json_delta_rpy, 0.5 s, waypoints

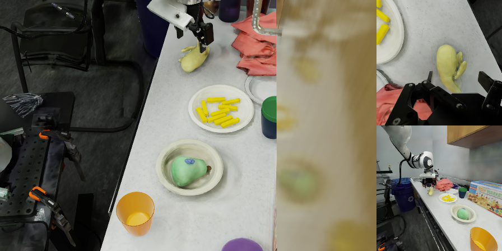R 590 262 73, 3 7 -100, -68 73 3, 88. Camera 528 -653 785, 4 64 -76, 100 -6 0

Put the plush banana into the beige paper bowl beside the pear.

{"arm": {"position": {"x": 2.0, "y": -0.6, "z": -49.5}, "rotation": {"roll": -0.8, "pitch": -1.8, "yaw": -1.0}}}
